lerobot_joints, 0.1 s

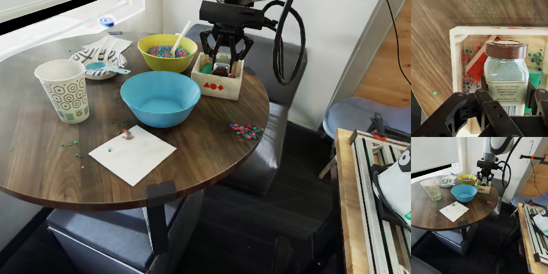R joints -15 5 3 -130 0 137 67, 518 -115 58, 0 0 -100, 98 18 0, 42. Camera 366 515 372, 20 -72 -67, -93 -34 9
{"j1.pos": -15.4, "j2.pos": 5.1, "j3.pos": 2.8, "j4.pos": -130.5, "j5.pos": -0.2, "j6.pos": 136.6, "j7.pos": 66.7, "grip.pos": 48}

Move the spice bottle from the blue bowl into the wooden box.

{"j1.pos": -15.4, "j2.pos": 5.1, "j3.pos": 2.8, "j4.pos": -130.5, "j5.pos": -0.2, "j6.pos": 136.6, "j7.pos": 66.9, "grip.pos": 3}
